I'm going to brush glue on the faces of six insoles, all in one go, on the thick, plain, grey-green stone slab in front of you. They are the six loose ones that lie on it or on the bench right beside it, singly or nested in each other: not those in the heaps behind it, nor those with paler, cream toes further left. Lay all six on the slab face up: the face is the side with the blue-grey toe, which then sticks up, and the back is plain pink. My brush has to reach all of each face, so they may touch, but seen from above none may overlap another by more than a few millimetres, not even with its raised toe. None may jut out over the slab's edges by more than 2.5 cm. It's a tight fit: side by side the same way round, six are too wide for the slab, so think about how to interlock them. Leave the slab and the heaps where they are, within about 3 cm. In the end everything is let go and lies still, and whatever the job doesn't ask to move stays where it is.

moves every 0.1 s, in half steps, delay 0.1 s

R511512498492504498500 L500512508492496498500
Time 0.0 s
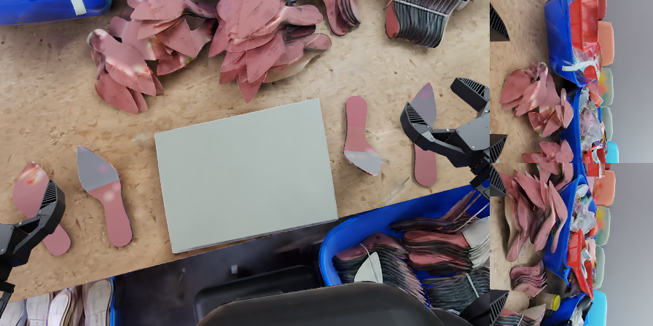C573 R577621323459524588590496543094e594649202 L413625287505526596600502495095e443649168

R523526496484508497500 L499522516484492497500
R538536493475512495500 L505528524475490495500
R546546493469514494500e553490549 L507536526469488494500e418510604
R550544494469516492500e555488562 L508528522468488496500e371466566
R535526497481510494500 L496518511480492498500
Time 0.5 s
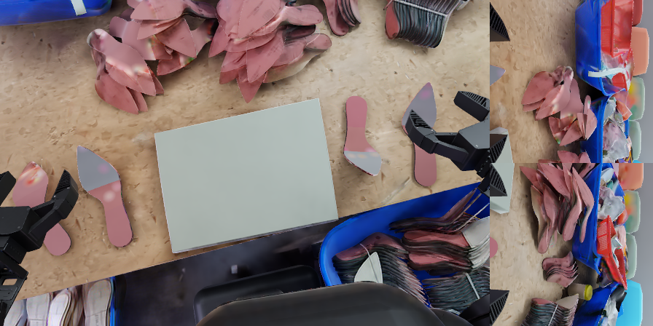C573 R584631321468543584594502535094e601647208 L414633291499545589600497503095e432650180

R531522498482510496500 L493532505473486494500e390442510
R542542492471514494500 L496544499463482493500e370414496
R568560487459522492500e629406508 L503558496453480491500e358388488
R577566483453524491500e630394512 L504576482445476489500e363376491
R584570480449526490500e629374508 L504588470439474488500e383376503
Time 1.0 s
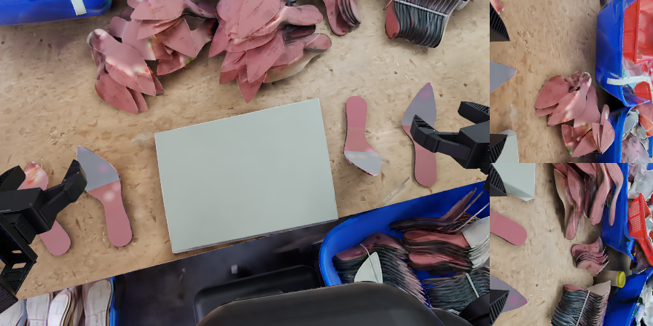C573 R591639321476559577596503527094e616639213 L415638294492560580599495513095e411637183

R588574479445528491500e623360508 L510586461443478489500e412392513
R582580478445526491500e601362514 L513570464455484493500
R565572482457518491500 L515554464465488493500
R544554486469512494500 L515542468471490494500e460426514
R535540491476510495500 L511532474476490495500e463420513
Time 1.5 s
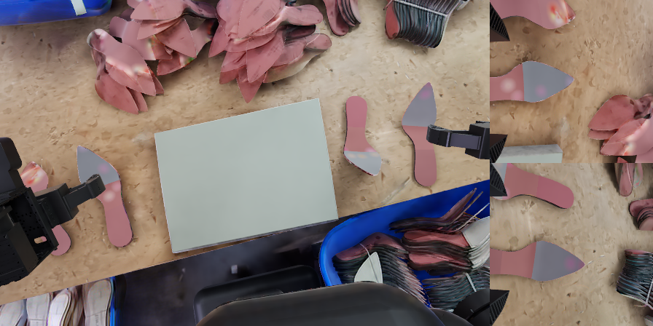C573 R607654317493585553600503508094e637613217 L418654286488587548595495532095e392615185

R520522494486506497500e516462509 L504520480486496499500
R515518495490506498500e515464509 L508518481488496500500
R515518495488506498500 L508516481488496498500e484452509
R515520495488504498500 L508516481488496498500e482442509
R513516496490504498500 L504514482490496500500
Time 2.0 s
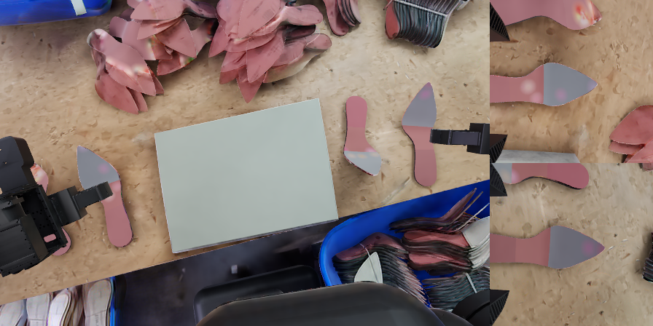C573 R612660316498591542600501501094e641604221 L419659281488593536593498538095e386602188

R511512496492504498500 L507512485492498498500
R511510498492502498500 L504510489494498499500
R509512498494502499500 L504508491494498499500e492460511
R509512498494504499500 L504508491494498499500e489454512
R509510496494504499500 L502508488494498501500
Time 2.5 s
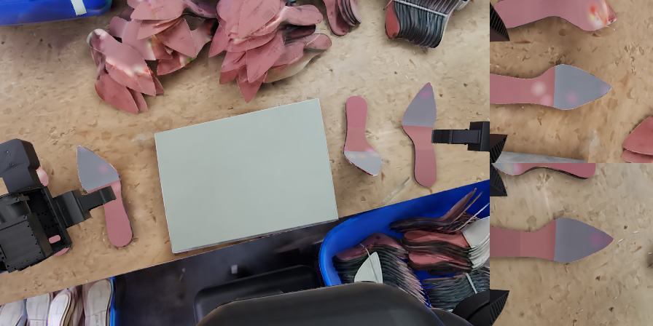C573 R615663316500593537600500499094e642601224 L420662278488595530592499540095e384595189

R507506497 L504506491
R502504498 L503504495
hold
hold
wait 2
R499522514498500500474 L507522507491500496473
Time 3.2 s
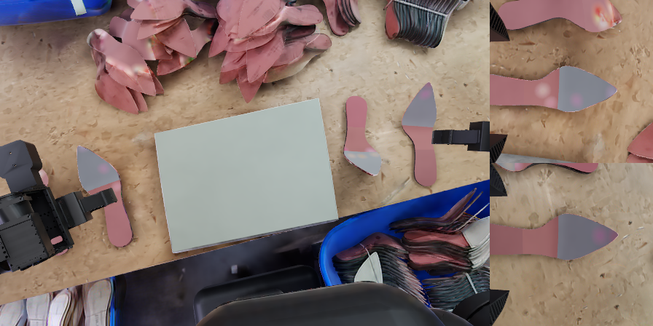C573 R615664315501594535600500497094e643601225 L421662277488595528591500541095e384589192

R497542526498502500474 L513542515483500493473
R498560520498502500478 L494562509484500501477
R498568510500500500489 L500574500490500500488
R497556504 L503562496492500498500
R496544499 L500548498
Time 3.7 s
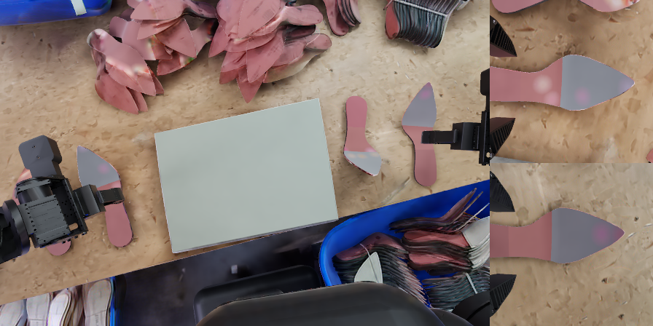C573 R615676319502594535600500497069e642600228 L423674279492598519591499541068e384568210

R500540500 L498542502
R500536498 L500538498
R498528500 L500530500
R498522502 L500524500
R500518500 L500518502
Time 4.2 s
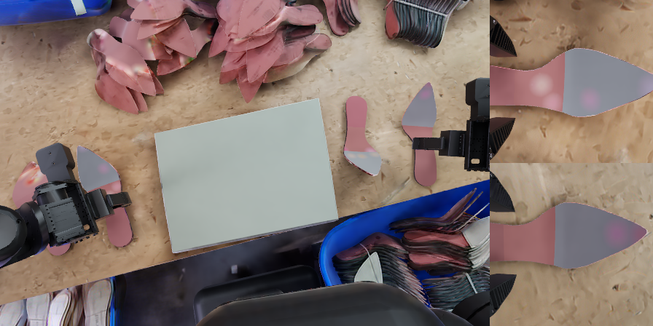C573 R615685319501594535600500497069e642601229 L423684279492598518591500541068e385569217

R500510500 L500508502
R500508502 L499506504
R500508502 L499510504
R500510500 L500512502
R500512502 L500512502
